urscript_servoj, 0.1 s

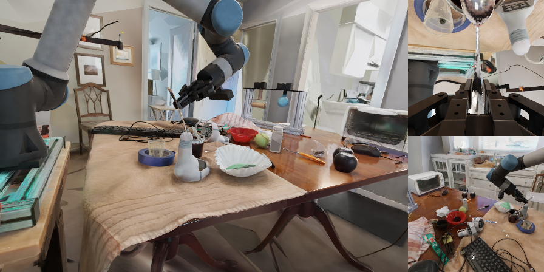R joints -200 -65 90 -65 -119 -20, 413 -136 191, -79 -24 -56, 26 -97 4, 13. Camera 200 -677 237, 46 86 -23, 89 -46 8
servoj([-3.4887, -1.1412, 1.5707, -1.1332, -2.0853, -0.3437])
rq_move(215)

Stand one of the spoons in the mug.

servoj([-3.4852, -1.1184, 1.5790, -1.1574, -2.0809, -0.3412])
rq_move(254)
